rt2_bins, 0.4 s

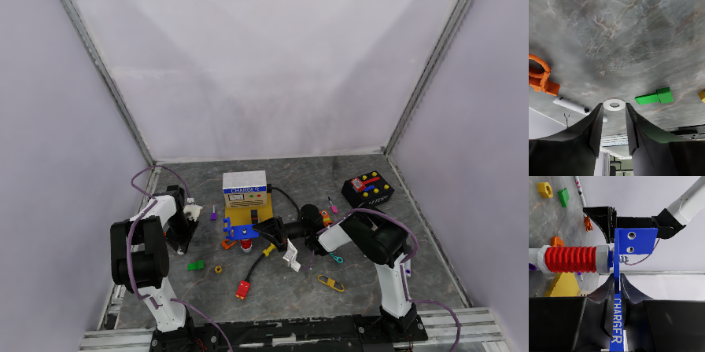R 291 85 133, -21 98 0, 0 0 100, 6. L 285 361 43, -2 2 -100, -33 -94 -1, 31. Camera -123 67 893, 65 -2 -76, -5 -100 -2

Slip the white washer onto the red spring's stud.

0 128 128 128 128 128 128 255 151 100 161 129 128 111 255
